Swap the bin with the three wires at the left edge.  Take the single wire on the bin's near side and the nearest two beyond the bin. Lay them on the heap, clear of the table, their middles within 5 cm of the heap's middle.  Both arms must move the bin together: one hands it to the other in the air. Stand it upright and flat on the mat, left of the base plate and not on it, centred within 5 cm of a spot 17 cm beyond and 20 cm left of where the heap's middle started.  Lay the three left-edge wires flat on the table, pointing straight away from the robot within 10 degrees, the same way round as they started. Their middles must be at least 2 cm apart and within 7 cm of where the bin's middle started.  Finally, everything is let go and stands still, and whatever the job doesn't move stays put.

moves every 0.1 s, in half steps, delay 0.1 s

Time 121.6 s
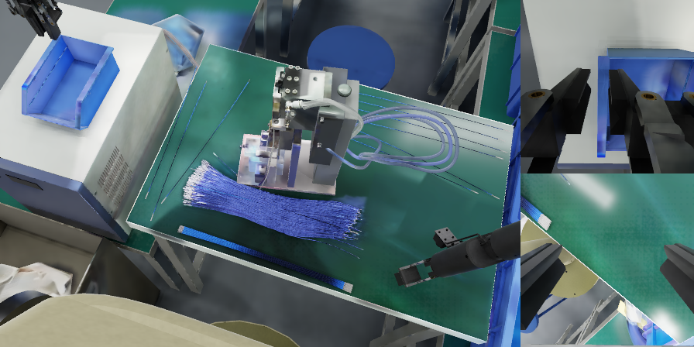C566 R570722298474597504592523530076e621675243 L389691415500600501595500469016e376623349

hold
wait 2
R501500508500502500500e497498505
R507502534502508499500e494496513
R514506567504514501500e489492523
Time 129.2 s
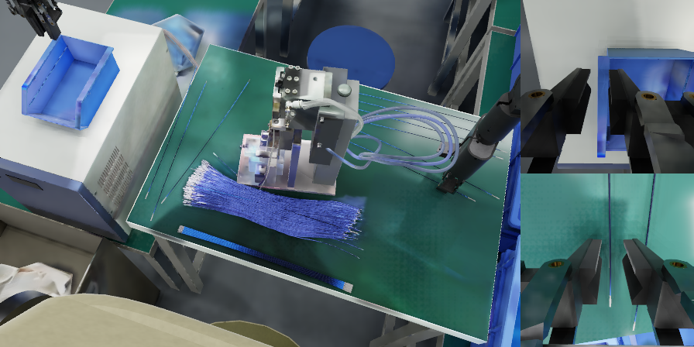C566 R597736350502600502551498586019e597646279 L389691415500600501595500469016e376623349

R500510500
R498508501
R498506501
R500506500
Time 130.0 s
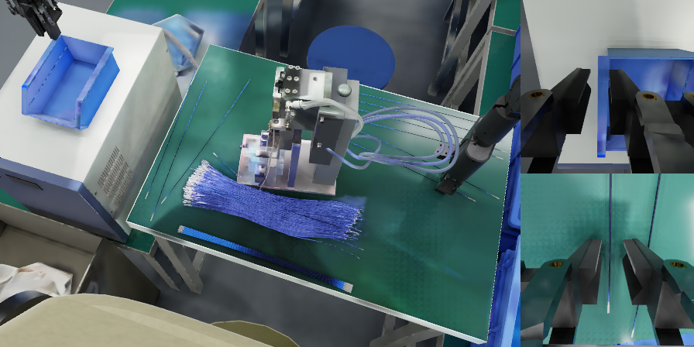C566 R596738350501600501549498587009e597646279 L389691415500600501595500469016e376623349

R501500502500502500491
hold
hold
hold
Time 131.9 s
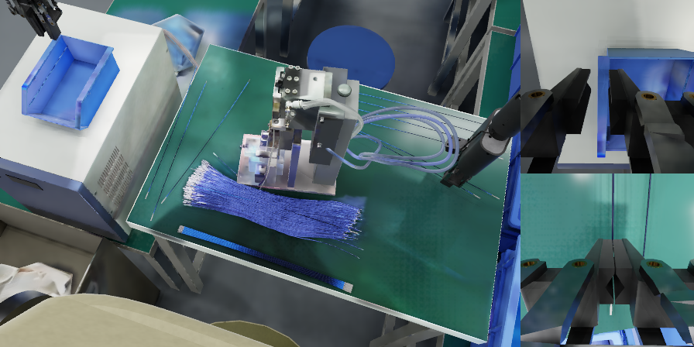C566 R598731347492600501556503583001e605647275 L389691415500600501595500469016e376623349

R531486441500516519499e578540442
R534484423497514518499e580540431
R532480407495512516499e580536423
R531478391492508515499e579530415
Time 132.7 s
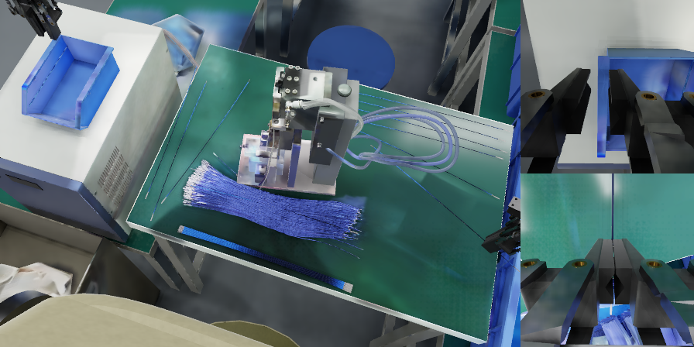C566 R608722306473596494562522575001e633658246 L389691415500600501595500469016e376623349

R507488413490496501499e530498452
R504494448494496500499e518498471
R504498480e507498489
hold
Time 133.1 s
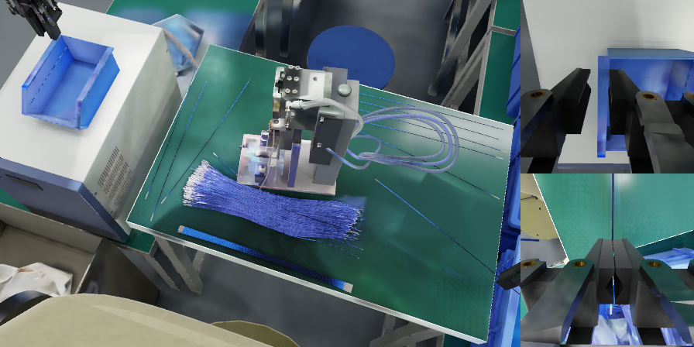C566 R609720294473596489561526575001e638658238 L389691415500600501595500469016e376623349

hold
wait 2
R474506498499494498499e489510510
R413518491497480492499e456536533
R350522487502464487499e418560557
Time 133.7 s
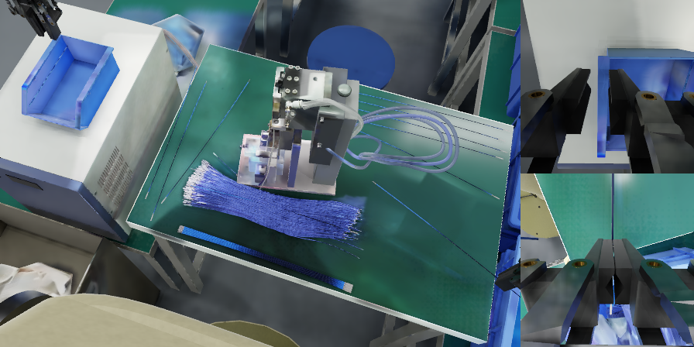C566 R602721293477596487558525578001e633662241 L389691415500600501595500469016e376623349

R323512487510460486499e394568563
R339498490515468489499e394558554
R393492496513480494499e425536535
R455494498506492498499e467512515
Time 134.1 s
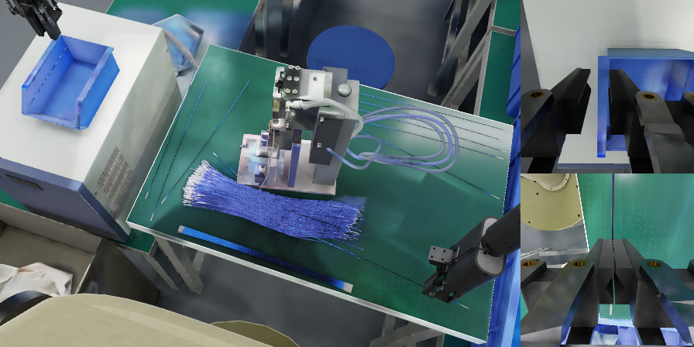C566 R570722291487599490538514591001e618672250 L389691415500600501595500469016e376623349

R492498501
hold
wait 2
R487502511e492498509
R453510541504500499499e468494530
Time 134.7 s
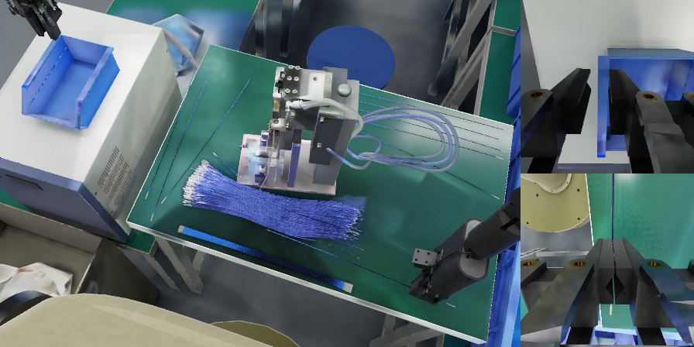C566 R569723291488599490539514591001e612672254 L389691415500600501595500469016e376623349

R413516575511500496499e440488554
R387518599518498490499e416476570
R377516611524494484499e401464577
R380510614529492480499e398454572
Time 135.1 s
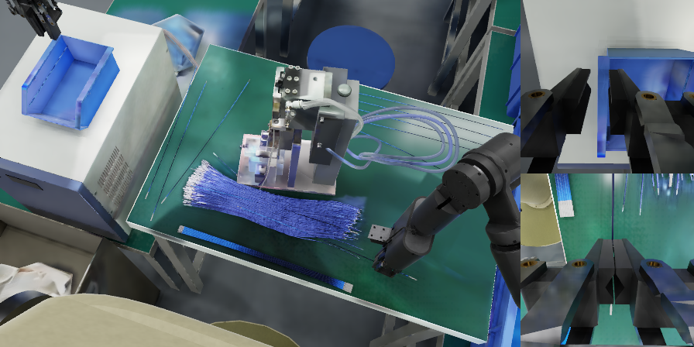C566 R548727310495600502539500592001e599668265 L389691415500600501595500469016e376623349

R398500606533490479499e404452559
R422492587530490482499e423458542
R453490554519492487499e451472525
R482494523509496495499e480488509
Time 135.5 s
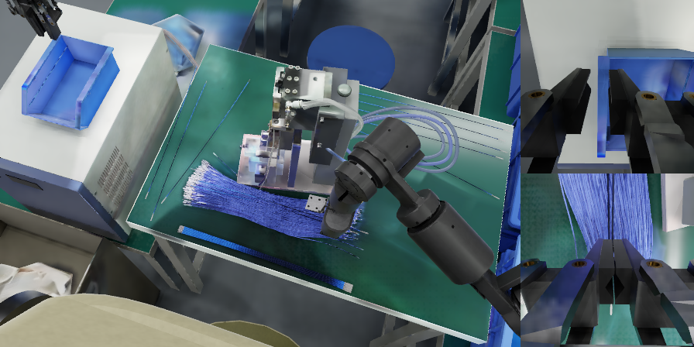C566 R532727327507598520532479592001e584661274 L389691415500600501595500469016e376623349

R497498505
hold
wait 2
R500508500
R500514500
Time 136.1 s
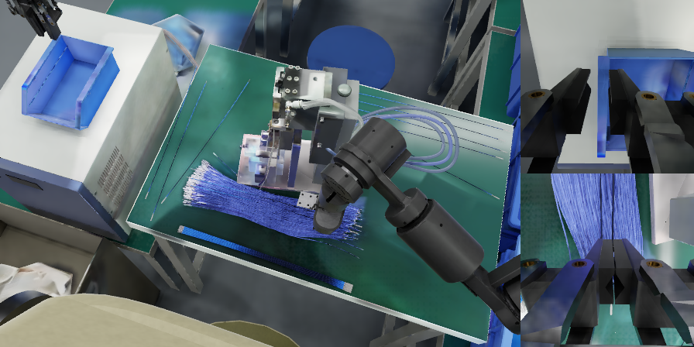C566 R530726329507597523531476592001e581660275 L389691415500600501595500469016e376623349

R500514500
R500514500
R500512500
R500510500
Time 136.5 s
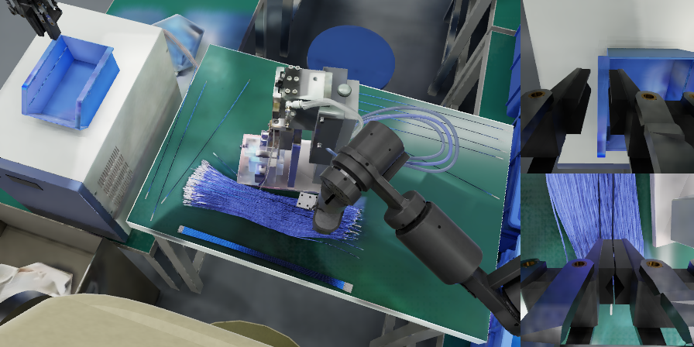C566 R530729329507597523531476592001e582661274 L389691415500600501595500469016e376623349

R500508500
hold
hold
R500500500500500500514
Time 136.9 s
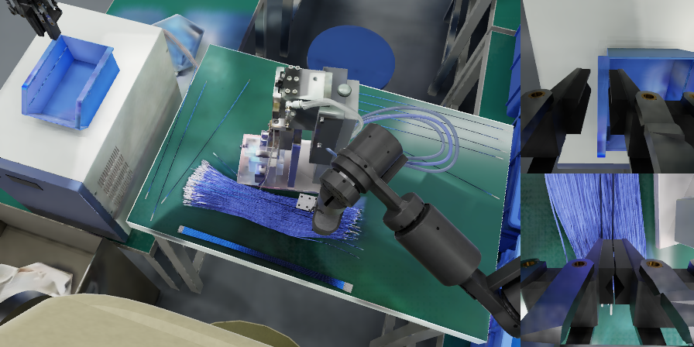C566 R530730329507597523531476592001e582661274 L389691415500600501595500469016e376623349

R502498499500500500509
R500500500500500500508
hold
hold
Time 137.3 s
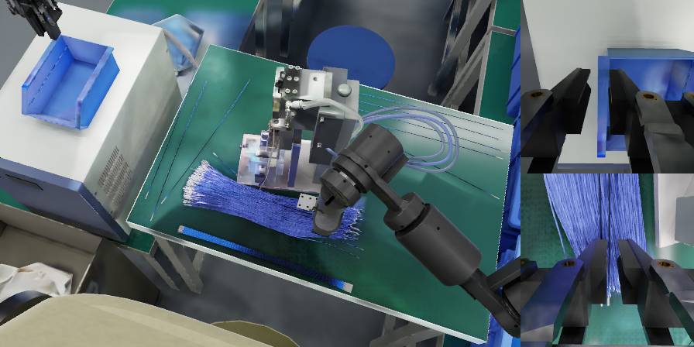C566 R530730329508597523531476592009e582661274 L389691415500600501595500469016e376623349

hold
R500488500500500500540
R500476500500500500540
R500470500500500500540
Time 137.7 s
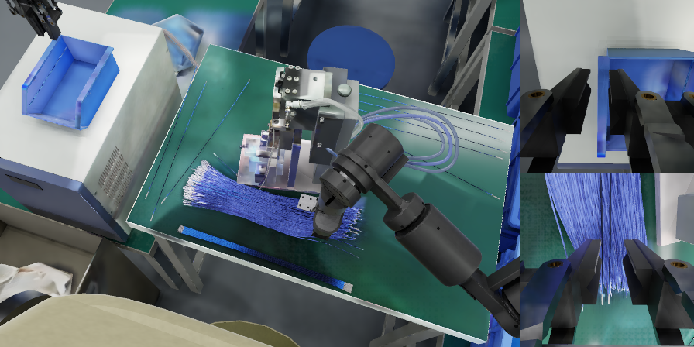C566 R531729329508597523531476592029e582661274 L389691415500600501595500469016e376623349

R501482502500500500538
R501496502500500500527
R500500500500500500516
hold
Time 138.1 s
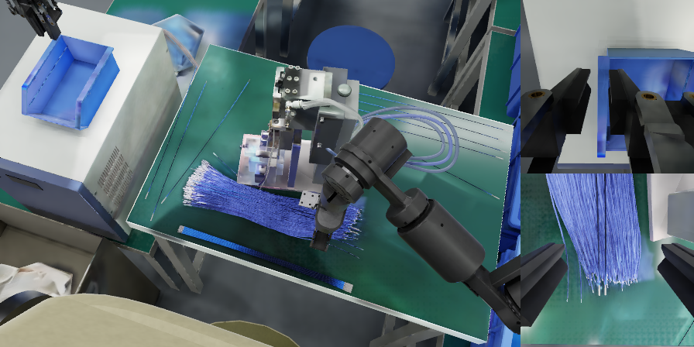C566 R531726329508597523531476592075e582660275 L389691415500600501595500469016e376623349

hold
hold
R505504490497502503500e509506495
R518510466487510517500e535526480
R541510444479518532500e571546460
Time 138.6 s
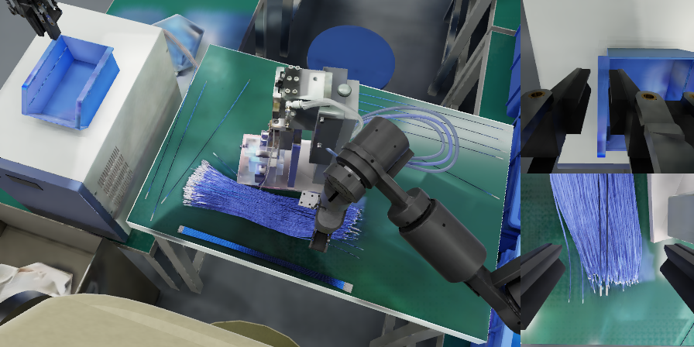C566 R531726327505598521533479592076e584661273 L389691415500600501595500469016e376623349

R567506429475524540500e597556436
R590496428479526539500e608556420
R607486429486524534500e608546407
R611482434491520524500e599532406
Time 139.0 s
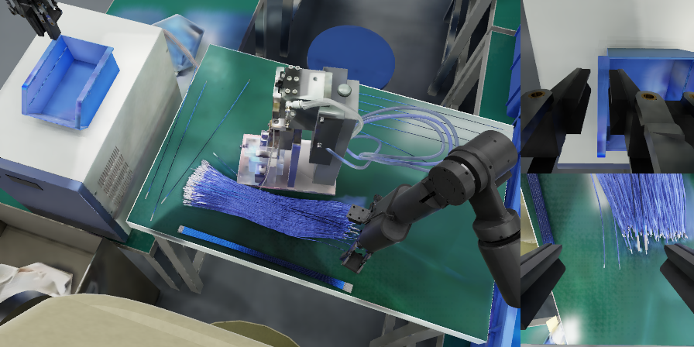C566 R545725313480598507550504586076e603671261 L389691415500600501595500469016e376623349

R595484443496516514500e577518422
R561488463498508507500e546508449
R527498485e518502479
R506500498
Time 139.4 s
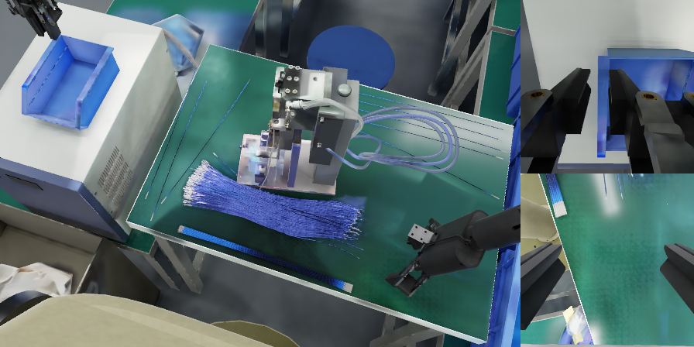C566 R563723303471596506558512581076e617675247 L389691415500600501595500469016e376623349

hold
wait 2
R503500508502502499500e500500500
R509502528502506499500e498496507
R523504556502510499500e495492516
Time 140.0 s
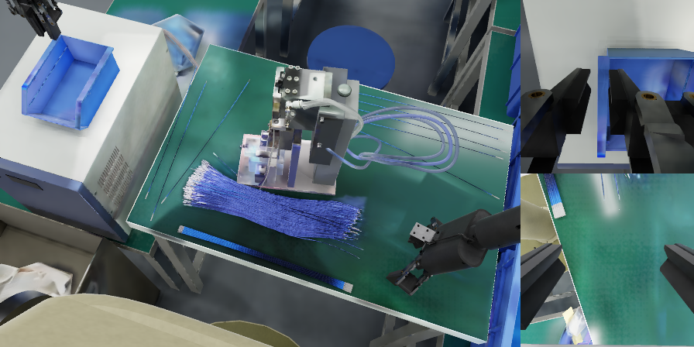C566 R563723305471595507559512580076e617675248 L389691415500600501595500469016e376623349

R537506578504516499500e491488524
R548508594504520499500e490484528
R559512601503520497500e489478535
R568516602503520495500e485474539
